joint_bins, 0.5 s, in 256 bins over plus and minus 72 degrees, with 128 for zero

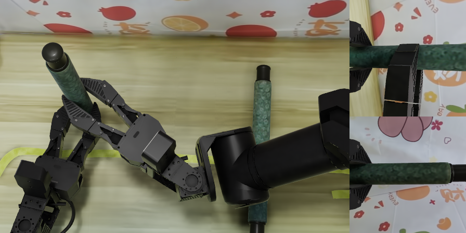R joints -82 -19 132 -98 -64 -44 -47, 471 159 188, 67 74 0, 74 -67 0, 33. L joints 22 25 -5 -125 19 16 -2, 470 159 101, 92 -33 -21, -34 -94 0, 33. Camera 169 16 1021, 28 -3 -96, -10 -100 0

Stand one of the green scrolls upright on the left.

134 126 124 131 131 130 131 38 128 127 127 132 127 125 127 69
